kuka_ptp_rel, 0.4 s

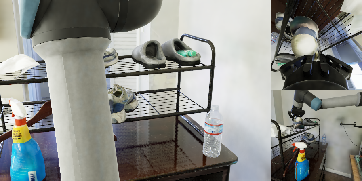R joints -170 -71 78 -130 -118 -134, 716 145 401, 55 -38 -74, 66 74 12, 14. Camera -365 162 588, 92 -21 -32, -22 -98 0

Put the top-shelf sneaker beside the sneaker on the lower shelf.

PTP_REL {A1 0.05, A2 -0.19, A3 -1.63, A4 1.84, A5 -0.03, A6 0.04}
GRIP(0.0)
